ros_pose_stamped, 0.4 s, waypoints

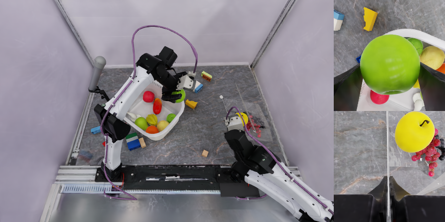R 172 -290 122, 82 -15 -55, 9 -92 38, 2. L 334 -8 237, 0 -59 -81, -95 25 -18, 75. Camera -112 15 853, 50 3 -87, 1 -100 -3
right_pose: {position: {x: 0.1718, y: -0.2903, z: 0.1221}, orientation: {x: 0.870, y: 0.128, z: 0.451, w: 0.152}}
right_gripper: {position: 0.0020}
left_pose: {position: {x: 0.3337, y: -0.0081, z: 0.2371}, orientation: {x: 0.558, y: -0.770, z: 0.250, w: 0.182}}
left_gripper: {position: 0.0746}

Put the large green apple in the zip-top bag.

right_pose: {position: {x: 0.1718, y: -0.2905, z: 0.1222}, orientation: {x: 0.870, y: 0.128, z: 0.451, w: 0.151}}
right_gripper: {position: 0.0000}
left_pose: {position: {x: 0.3086, y: -0.0896, z: 0.2554}, orientation: {x: 0.572, y: -0.703, z: 0.269, w: 0.326}}
left_gripper: {position: 0.0341}
